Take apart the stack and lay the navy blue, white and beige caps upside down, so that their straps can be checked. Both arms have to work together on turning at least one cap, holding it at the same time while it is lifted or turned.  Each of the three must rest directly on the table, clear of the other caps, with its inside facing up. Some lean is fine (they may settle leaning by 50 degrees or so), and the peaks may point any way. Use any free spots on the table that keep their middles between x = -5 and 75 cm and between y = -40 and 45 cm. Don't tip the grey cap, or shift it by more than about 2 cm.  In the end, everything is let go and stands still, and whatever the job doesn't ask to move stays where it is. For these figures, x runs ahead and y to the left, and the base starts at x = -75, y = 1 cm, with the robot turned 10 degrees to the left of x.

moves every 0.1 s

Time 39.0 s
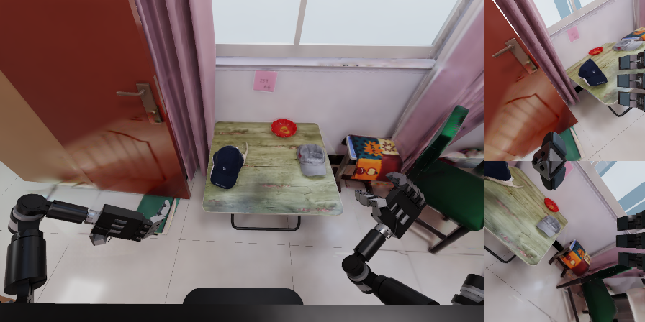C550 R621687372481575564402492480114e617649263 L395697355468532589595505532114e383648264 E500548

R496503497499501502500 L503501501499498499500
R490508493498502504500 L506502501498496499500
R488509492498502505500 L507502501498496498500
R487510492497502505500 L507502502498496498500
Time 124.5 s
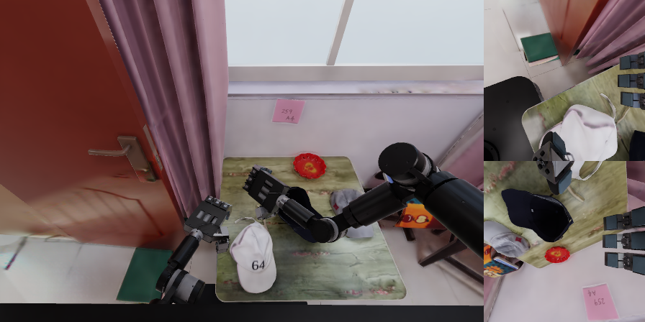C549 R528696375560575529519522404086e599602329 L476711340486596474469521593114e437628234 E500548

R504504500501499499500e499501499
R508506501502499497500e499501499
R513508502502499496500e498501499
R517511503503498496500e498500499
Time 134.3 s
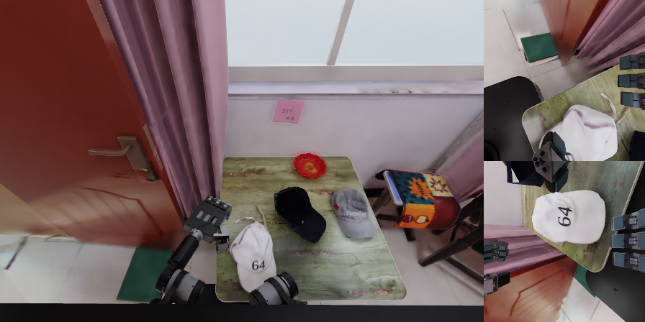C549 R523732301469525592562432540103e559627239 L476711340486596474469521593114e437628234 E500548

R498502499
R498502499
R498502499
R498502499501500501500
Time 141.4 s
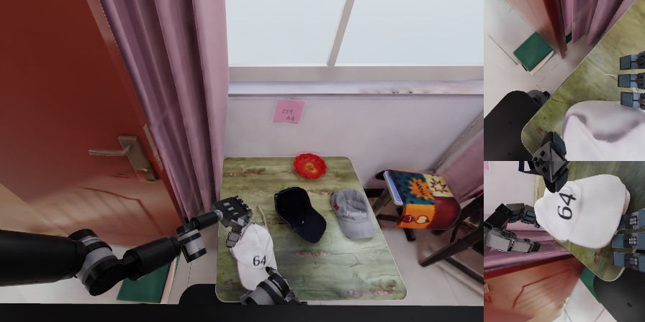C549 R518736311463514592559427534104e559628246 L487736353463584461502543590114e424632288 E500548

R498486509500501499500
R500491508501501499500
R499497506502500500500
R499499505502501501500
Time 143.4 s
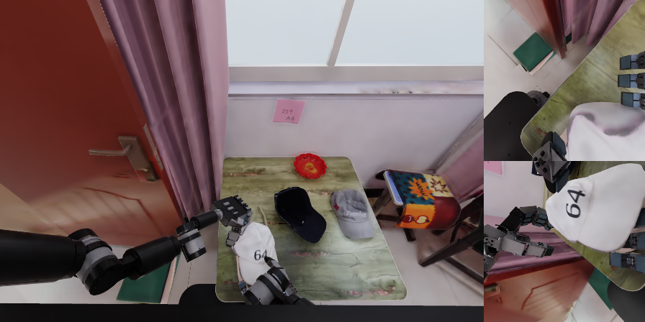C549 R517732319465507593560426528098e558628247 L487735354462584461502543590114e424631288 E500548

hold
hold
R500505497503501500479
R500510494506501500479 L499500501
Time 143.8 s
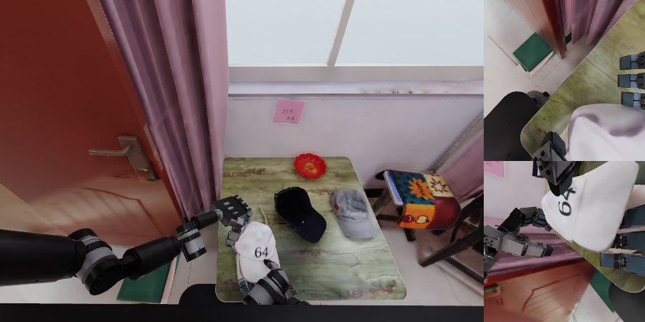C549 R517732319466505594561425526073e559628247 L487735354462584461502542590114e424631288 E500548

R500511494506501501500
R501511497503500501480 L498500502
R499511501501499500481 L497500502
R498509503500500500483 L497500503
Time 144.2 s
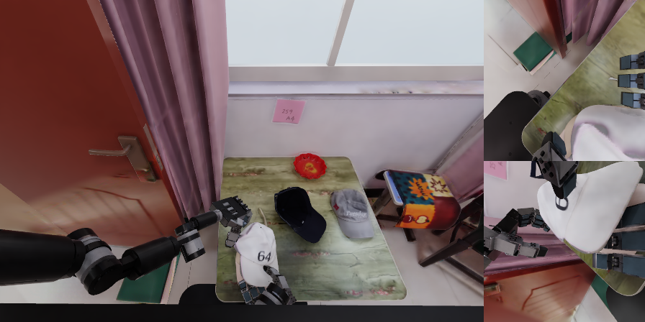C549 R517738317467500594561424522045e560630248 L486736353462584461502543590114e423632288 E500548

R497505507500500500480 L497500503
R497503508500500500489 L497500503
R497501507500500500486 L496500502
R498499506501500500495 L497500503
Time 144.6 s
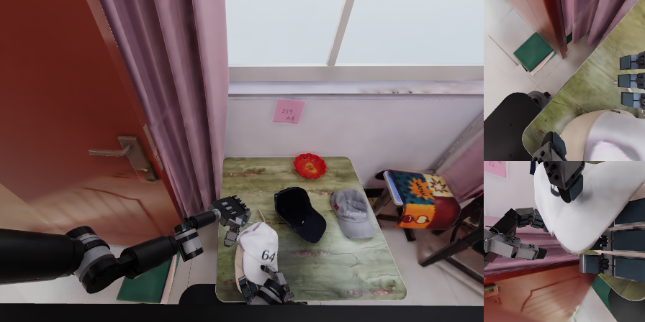C549 R516739320467500594561424522017e559629253 L485736354462584461502543590114e422632289 E500548

R499499504501500500493 L497501503
R498500503500500500496 L495497503
R498501503 L492495504
R498502503 L488495505
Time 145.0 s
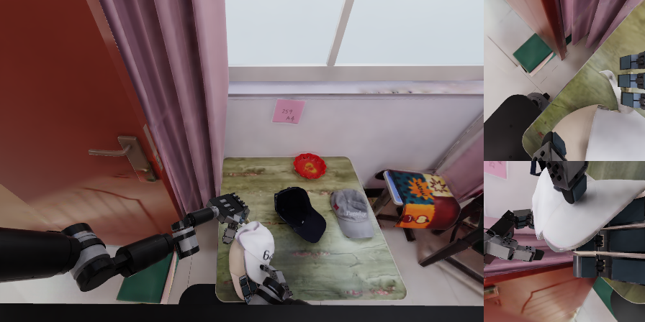C549 R515739321467500594561424521004e559629254 L483734356463584461502543590114e417633290 E500548

R499502503500499500496 L488494505
R499501502 L490496504
L490495501503502500500
R500499500 L489493498505502500500
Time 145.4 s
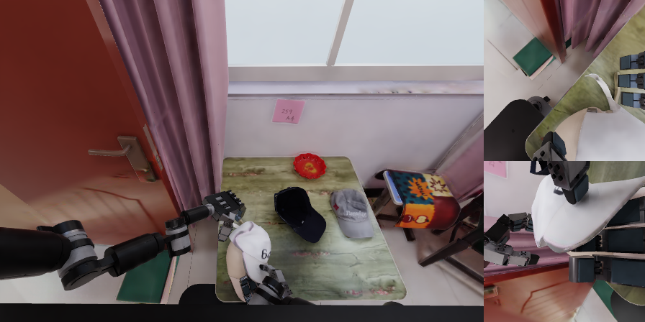C549 R515739322466500594561424522000e558629256 L479731358463585463503541591114e410635290 E500548

L488493497505502500500
R500499500 L488494496505503499500
R500498500 L488493497505503499500
R500498500 L490494496504502499500
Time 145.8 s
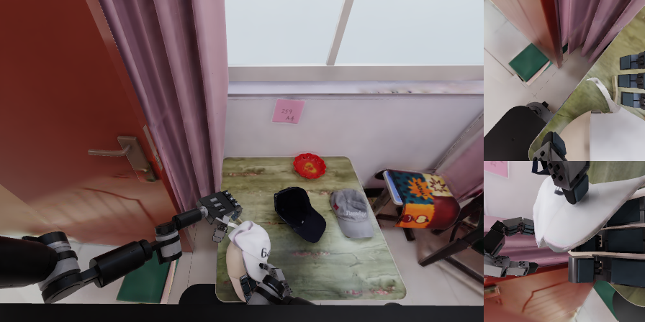C549 R515738323466499594561424521000e559629255 L474728356462588472508533594114e399639284 E500548

R500496500 L490495494504502499500
R500494501 L490495491504502499500
R501494501 L490495490503502500500
R501493501 L490496490503502500500
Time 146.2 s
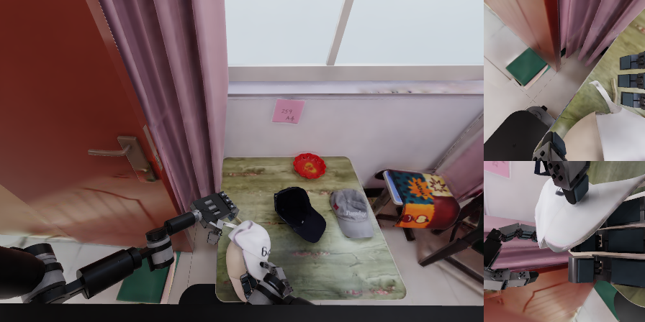C549 R515736324466499594561424521000e559629253 L470725353463590478511528596114e393641278 E500548

R501493501 L490495492504501499500e489505480
R500495501 L491497491503501499500
R500492502 L492497490503502500500
R501488503 L493497489503502500500
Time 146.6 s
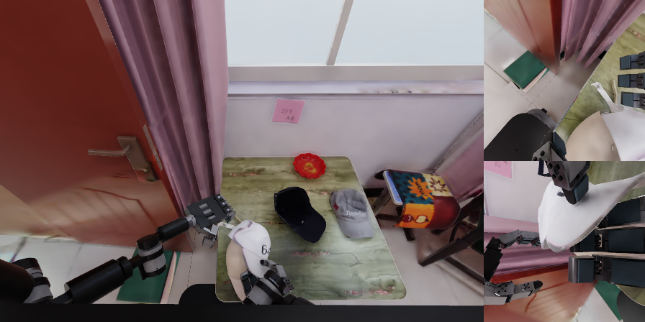C549 R515733325466499594561424521000e559629251 L467723349463591484513522597114e389643270 E500548

R501487503 L493497489503501499500
R501487502 L492497489502501499500
R501486503 L492496489502502499500
R501486504 L492496490503502500500
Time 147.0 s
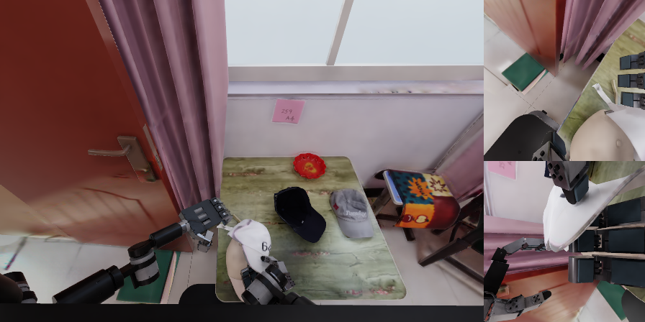C549 R516727326466499594561424521000e558628248 L463722345464592488515518597114e385643264 E500548

R500492501 L496498493
R501493502499501500500 L496499493501501499500
R502489504498501499500e501501501 L494497492502501499500
R501487505497501499500e500501502 L493497490503501500500
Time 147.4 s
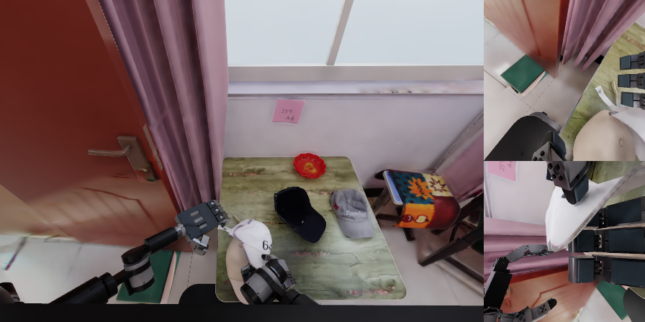C549 R516723327467502594561424523000e558628247 L461720342464593492517515598114e383643258 E500548

R501487505 L493497490503501500500
R502487505498501500500 L494497489502501499500
R501487505497501499500 L494497489502502499500
R501488504 L494497491
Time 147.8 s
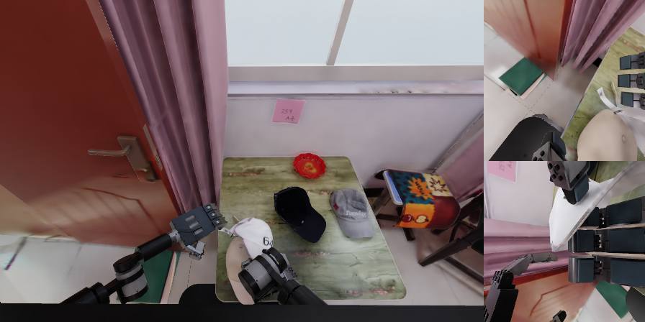C549 R517717329468505594560424525000e556627248 L458719338465593496519511598114e381643252 E500548

R501488505498501500500 L497498495
R501488504497501500500 Le502500496
R501487505497501499500 Le503501497
R501487505
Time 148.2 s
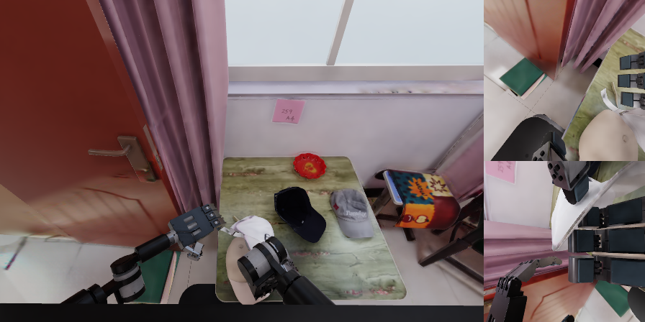C549 R517713331469509595560424527000e555626250 L458718338465593497519511598114e381643251 E500548

R501487505498500500500
R501487505497500500500
R501488505497501499500
R501488504
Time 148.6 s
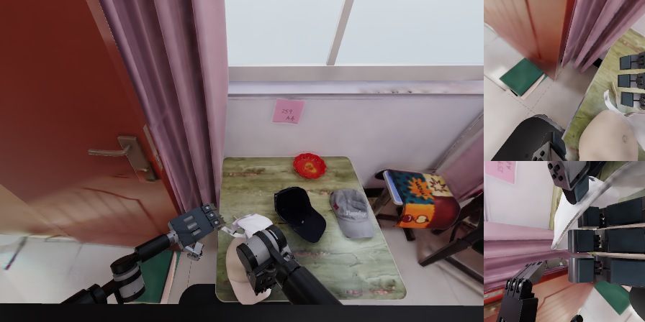C549 R518708333470512594559425529000e554626253 L458718338465593497519511598114e381643251 E500548

R501487505498501500500
R501487505497501500500
R501486505498501500500
R501487505498500499500
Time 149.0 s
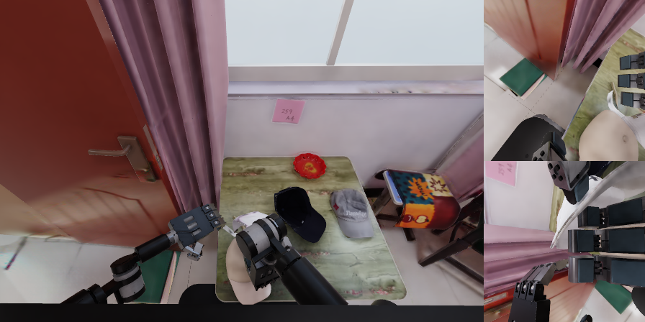C549 R518702335471516594559426531000e553625256 L457718338464593497519511598114e381643251 E500548

R501487505497500499500
R501488505
R501488505498501500500
R501487505497501499500
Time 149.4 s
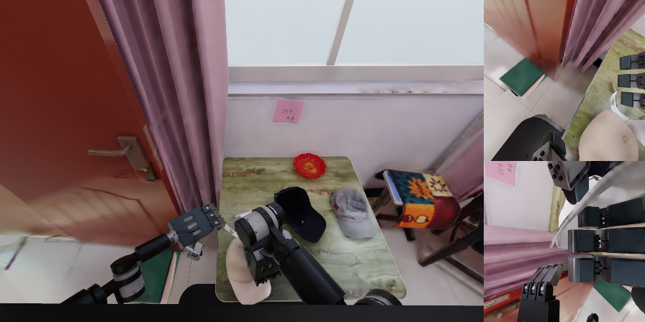C549 R519697337472519594559426533000e552624259 L458718338464593497519511598114e381643251 E500548

R501487505497501499500
R501487505
R501487505498501500500
R501487505497501500500
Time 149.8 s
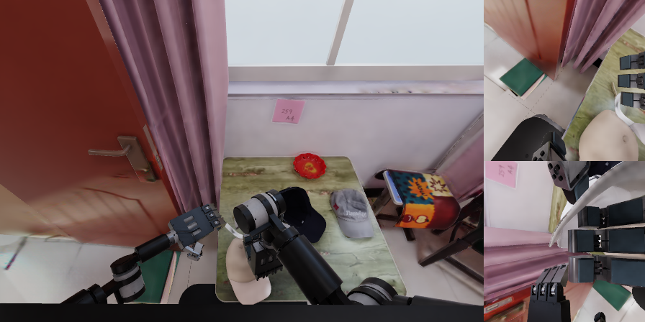C549 R519691340473523594558427535000e551622265 L458718338464593497519511598114e381643251 E500548

R501488505497500500500
R501488505497501499500
R501487506497501499500
R501487506497500500500
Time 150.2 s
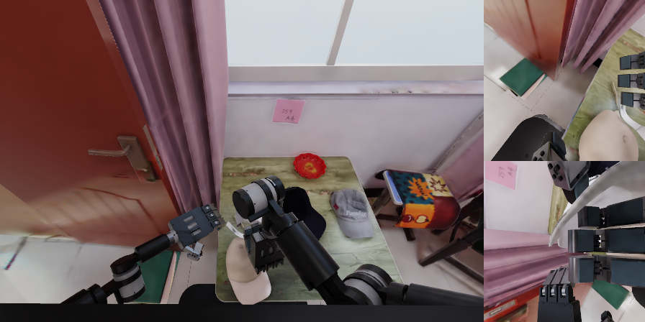C549 R520685343475527593558428537000e549620270 L458718338464593497519511598114e381643251 E500548

R501487506496501500500
R501488506496501499500
R501488506497501499500
R501489505
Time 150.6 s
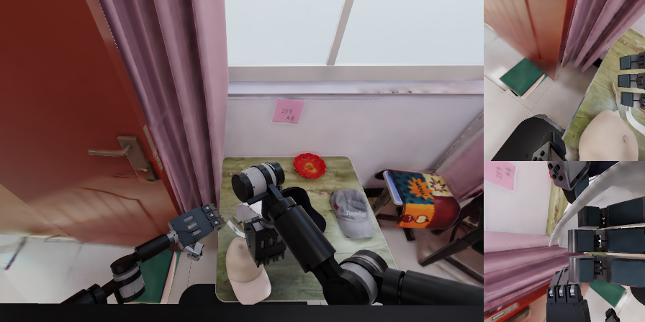C549 R520680345476532592558429540000e548616276 L458718338464593497519511598114e381643251 E500548

R500493503498500500500
R500494503498501500500
R501493504498501500500
R501492504497500499500
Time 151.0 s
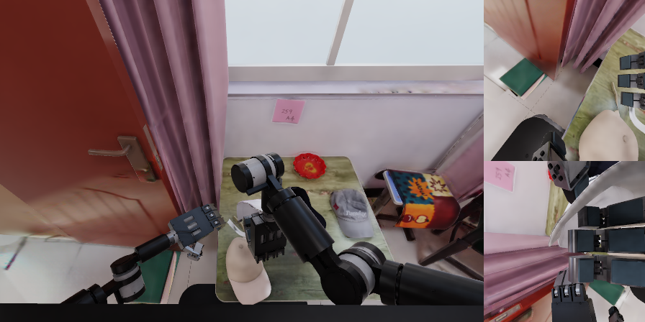C549 R520677346477535591558430542000e547614280 L458718338464593497519511598114e381643251 E500548

R501493503
R500494503498501500500
R500495502
R500495503499500500500
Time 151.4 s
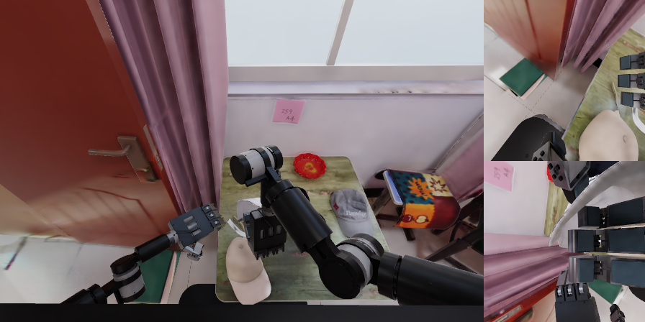C549 R520675348477538590558431544000e546611283 L458718338464593497519511598114e381643251 E500548

R501496502498500500500
R501496502
R500496502499501500500
R500496501
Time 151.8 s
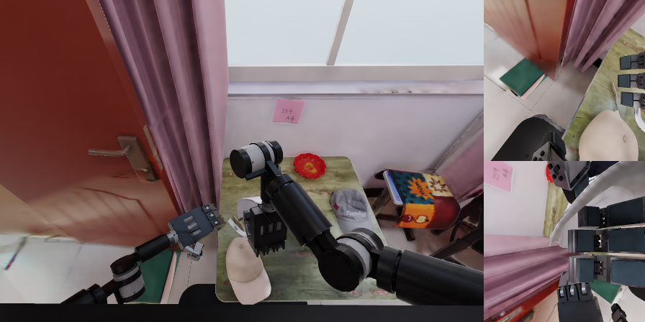C549 R520673349478540589558431544000e546610285 L458718338464593497519511598114e381643251 E500548

R500497501
R501498501499500500500
R501498501
R500497501499500500500
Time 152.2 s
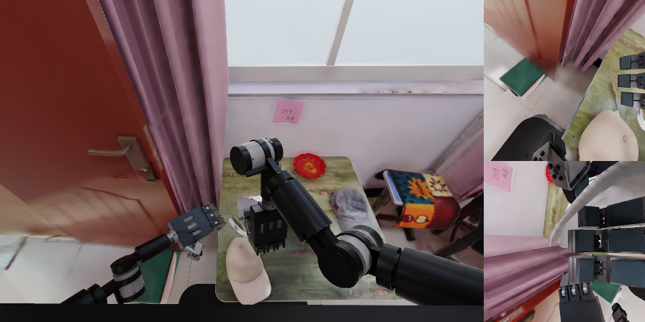C549 R520672349478541589558432545000e546609286 L458718338464593497519511598114e381643251 E500548

R500497501e497493502
R500498501499500500500
R501498501
R500498501
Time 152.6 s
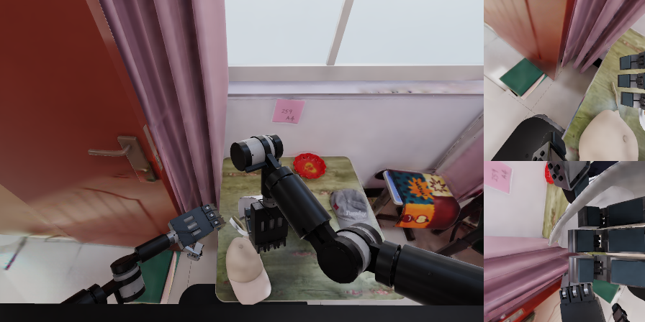C549 R521671350479542588557432546000e545607287 L458718338464593497519511598114e381643251 E500548

R500498500499501500500
R500498500
R500498501
R500498501499500500500
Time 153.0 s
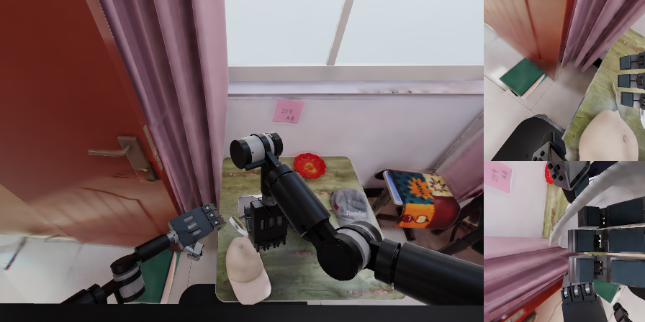C549 R521670350480543588558432546000e545606288 L458718338464593497519511598114e381643251 E500548

hold
hold
hold
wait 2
R506500498500501501500
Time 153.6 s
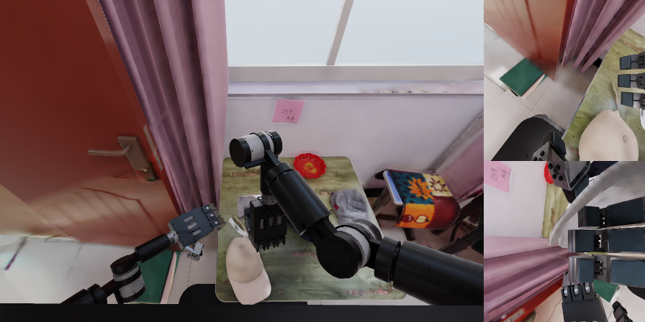C549 R521670350479543588558433546000e545606289 L457718338464593497519511598114e381643251 E500548

R512501497501503503500
R514502496501504503500
R514502495500503503500
R513502495500503503500
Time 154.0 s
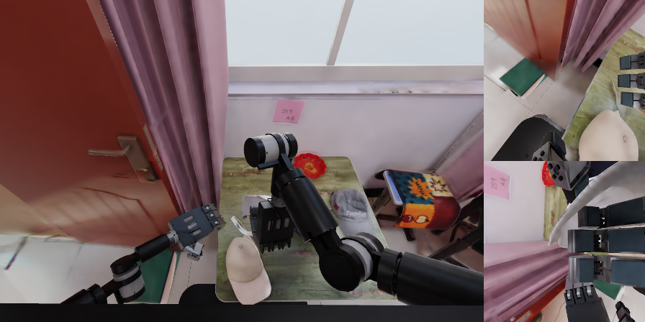C549 R526670349482541589564436543000e546611284 L458718338464593497519511598114e381643251 E500548

R514502495501504503500e499505487
R513502495501503503500e498504487
R512501495501503503500
R512501496501503503500
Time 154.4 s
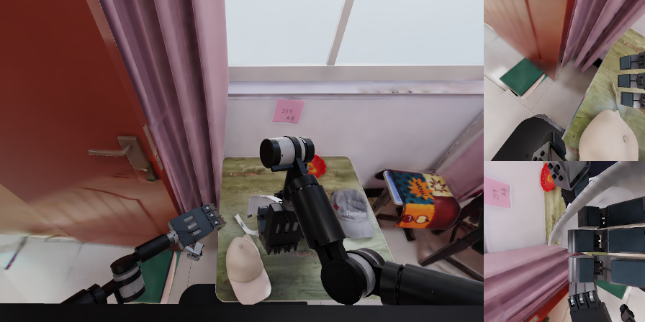C549 R531671347484539591568438538000e547613280 L458718338464593497519511598114e381643251 E500548

R513502495500503503500
R513502495500503504500
R514502496501504504500
R514502496501504503500
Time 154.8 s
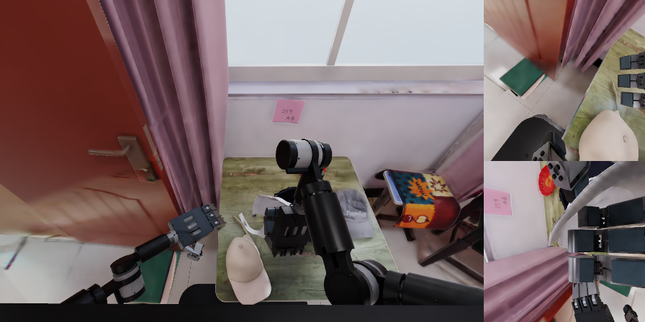C549 R538671345487537592574441534000e549616276 L457718338464593497519511598114e381643251 E500548

R513502495500503503500e499501492
R513502495500503503500e498500492
R513501496501504503500
R512501496501503503500
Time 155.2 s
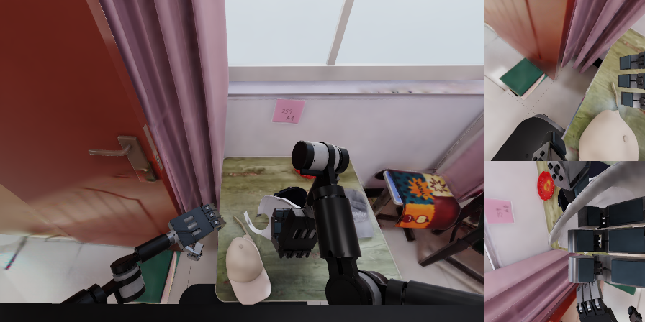C549 R543672344490535593578445529000e549618274 L457718338464593497519511598114e381643251 E500548

R513502495501503503500
R513502495501503504500
R513502495500503504500
R513501496500504503500e498499496
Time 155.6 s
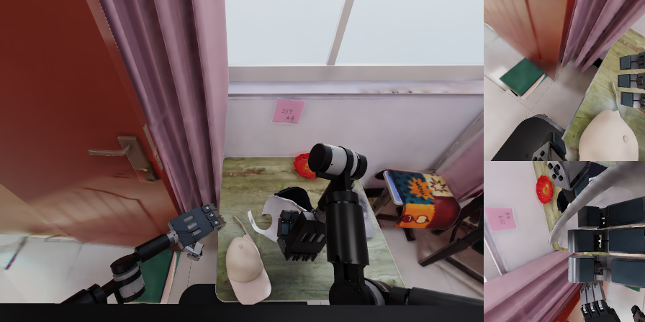C549 R548672342492534594582448526000e551620272 L457718338464593497519511598114e381643251 E500548

R513501496501504503500e497498495
R513501495501503503500
R512502496501503503500
R512502496501503503500
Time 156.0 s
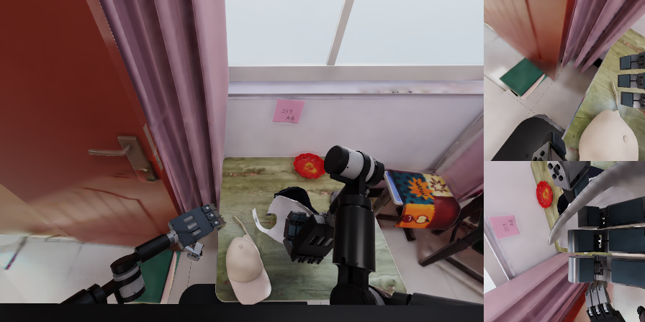C549 R554672340495532595585452520000e551620270 L457718338464593497519511598114e381643251 E500548

R513501496500503504500
R514501496500504504500e499498500
R513502496501504503500e497497499
R513502495501504503500
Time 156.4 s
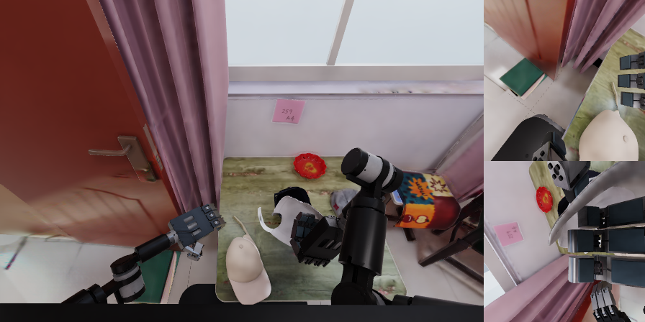C549 R560673338498530595589457515000e551620270 L457718338464593497519511598114e381643251 E500548

R513501495501503503500
R513501496501503503500
R512501496500503503500e498497504
R512502496500503504500e497495505
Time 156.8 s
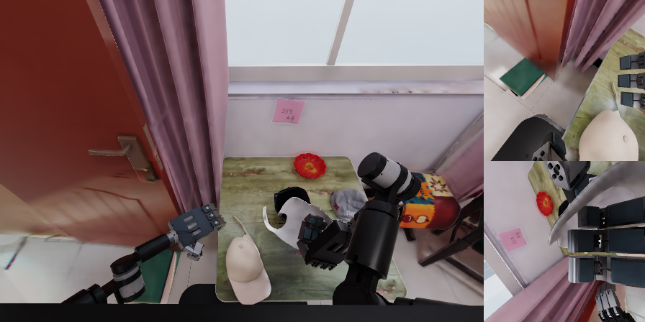C549 R566674336501530596591461511000e552621270 L457718338464593497519511598114e381643251 E500548

R513502496501504504500
R513501496501504503500
R513502495501503503500
R513502496501503503500e499496508
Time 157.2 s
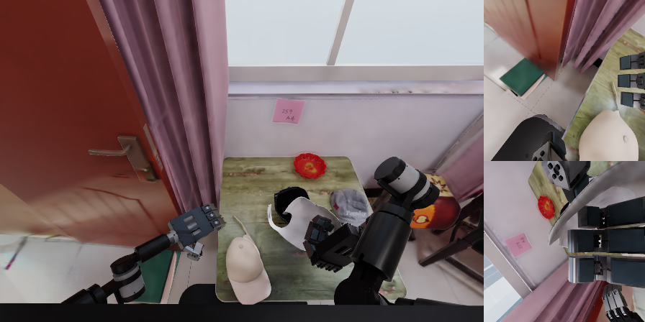C549 R572674334504528596594466506000e553621272 L458718338464593497519511598114e381643251 E500548

R513502496500503504500e497494511
R513502495500504504500
R512501496501503503500
R512502496501503503500
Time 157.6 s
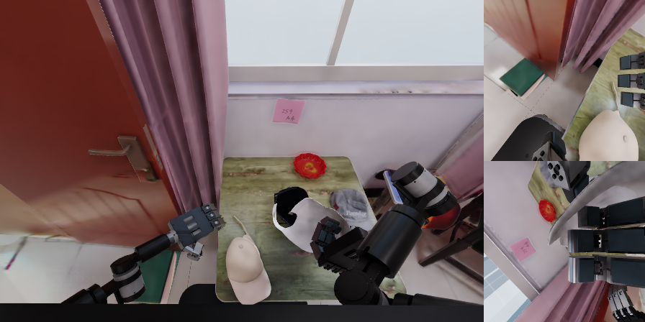C549 R576675333507527596595470502000e554621274 L457718338464593497519511598114e381643251 E500548

R512504495500503503500e499495512
R512505495501503503500e497492515
R512504494501504503500
R512504495500504504500
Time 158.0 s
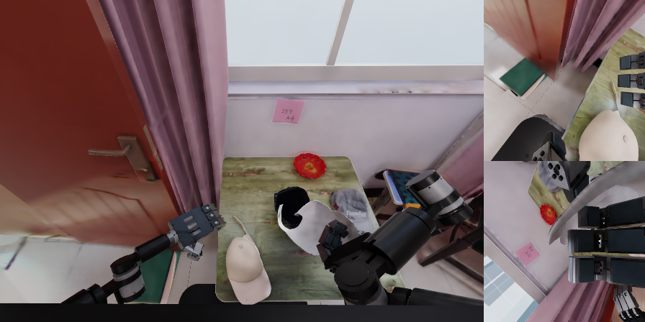C549 R582677330511527596597476496000e555620279 L457718338464593497519511598114e381643251 E500548

R512505495500503504500
R513504495501503503500e504497515
R512504495501503503500e502494518
R511505495500504503500
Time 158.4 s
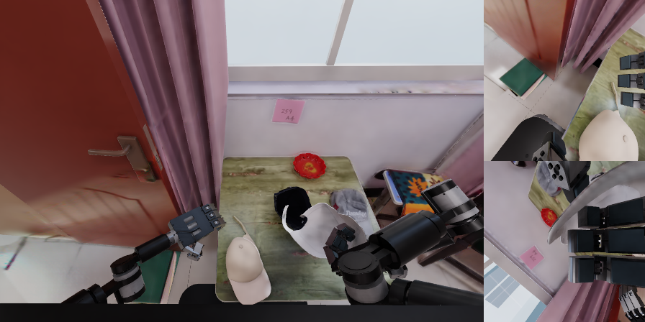C549 R587679328513526596598481492000e558620284 L457718338464593497519511598114e381643251 E500548

R510506495501504503500
R511507495501503503500
R511507494500503503500e509499516
R511507494501503503500e508496520
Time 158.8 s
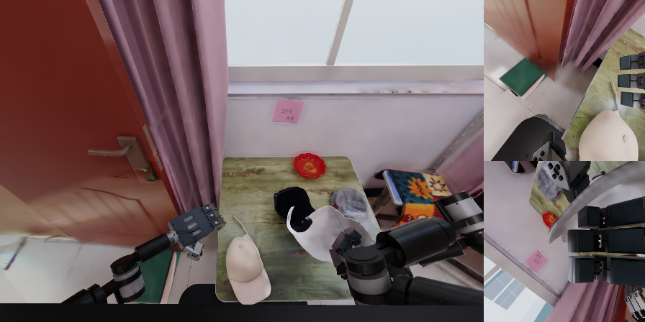C549 R591681325516525595598485487000e561622287 L457718338464593497519511598114e381643251 E500548

R511507495501504504500
R511507495500504503500
R510507495500503503500
R510507494501503503500e513500515
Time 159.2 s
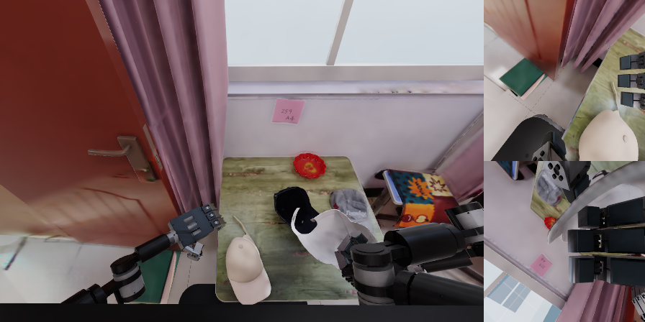C549 R596684323520525595598490482000e567624291 L458718338464593497519511598114e381643251 E500548

R511507494501503503500e514499519
R511507494500503504500
R511507495501503503500
R511507494501503503500e516502512
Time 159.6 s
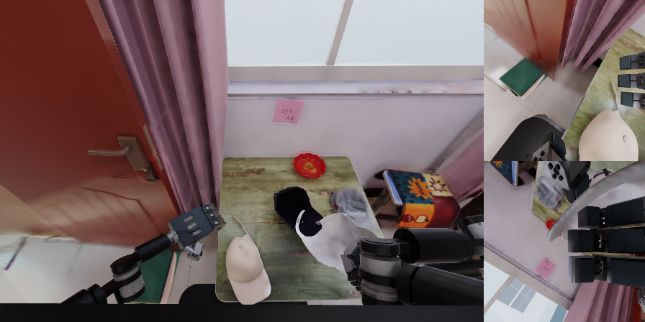C549 R601687320523525594597496478000e573625295 L458718338464593497519511598114e381643251 E500548

R511507494501503503500e518500515
R512507494500504503500
R511507494500503503500
R511507495501503503500
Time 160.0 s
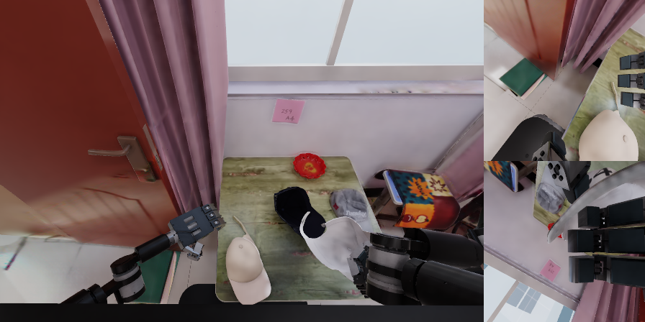C549 R605690318526526593596500473000e581626299 L458718338464593497519511598114e381643251 E500548

R511507495501503503500e521500513
R511507494501503503500e522498516
R511507494500504504500
R511507494500504503500
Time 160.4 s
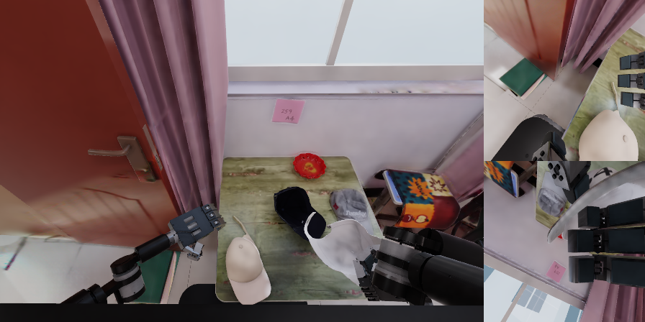C549 R610693315529526592595505468000e589627302 L458718338464593497519511598114e381643251 E500548

R511507494501503503500
R511507494501503503500e522502505
R511506494500503503500e522500506
R511507495500503503500
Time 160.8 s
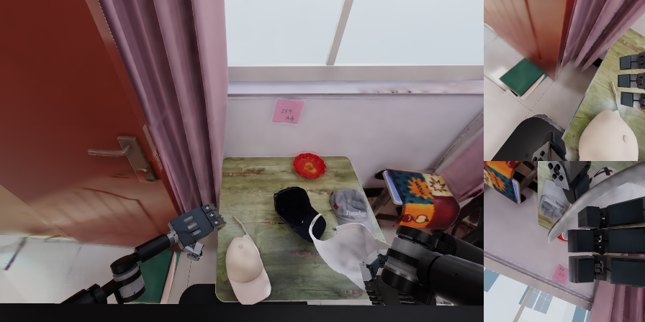C549 R614696313532526591593510464000e597629302 L457718338464593497519511598114e381643251 E500548

R511507495501503503500
R511508494501503503500
R511508494501503503500
R511507494501503503500e522501500
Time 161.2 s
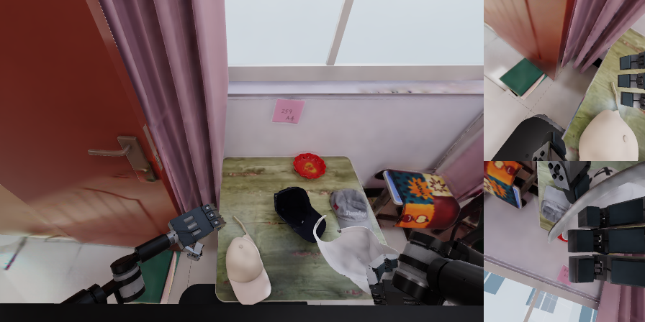C549 R619700310535527590591515461000e605631299 L458718338464593497519511598114e381643251 E500548

R511507495501503503500e523500501
R511508495500504503500
R510507495501503503500
R509509496501502503500
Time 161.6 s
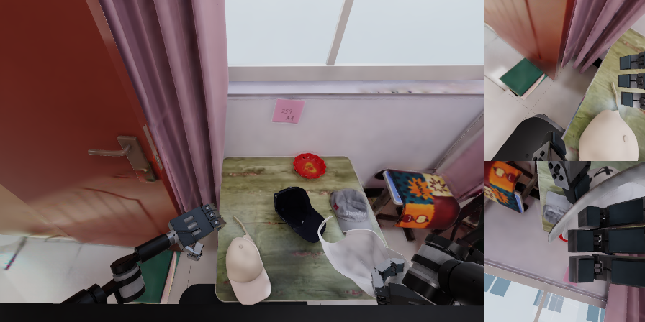C549 R622702308537527589588520457000e612632298 L458718338464593497519511598114e381643251 E500548

R507512497500502503500
R506512498501502502500
R507512498501503502500e517501495
R507512497500503502500e517500495
